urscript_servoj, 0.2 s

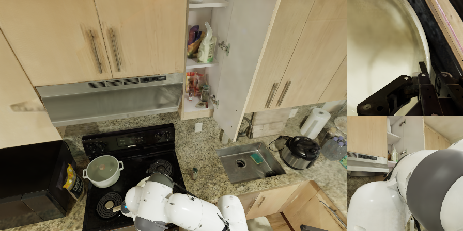R joints 73 57 -21 -119 -16 170 22, 356 362 120, 25 -22 -94, -79 51 -34, 10. Camera -218 289 1463, 74 -16 -65, -21 -98 0
servoj([1.2818, 0.9909, -0.3612, -2.0807, -0.2747, 2.9674, 0.3760])
rq_move(226)

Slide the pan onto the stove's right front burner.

servoj([1.2445, 0.8966, -0.4202, -2.2370, -0.2575, 3.0495, 0.4059])
rq_move(255)
